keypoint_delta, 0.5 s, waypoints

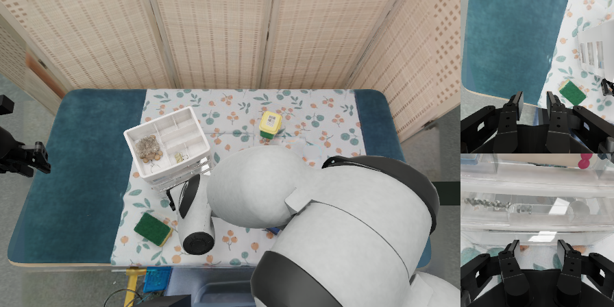R -154 821 261, -23 74 63, 90 -7 42, 50. L -454 516 212, 0 100 0, 97 0 23, 32. Camera 872, -1 90 43, 100 1 0

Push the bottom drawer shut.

R502505512492494496484505493 L500500500504500501496500499
